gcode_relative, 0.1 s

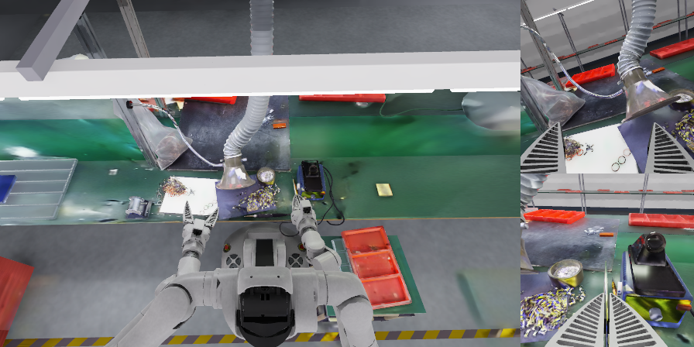R 456 -155 129, 87 9 -48, 10 -100 0, 3. L 368 263 229, 94 1 -34, -10 -95 -30, 119. Camera -120 -1 1306, 52 1 -86, 0 -100 -2

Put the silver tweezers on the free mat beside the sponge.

T1 G91 G1 X-1.8 Y-22.2 Z4.4 A0.3 B-0.5 C0.3 S1.6
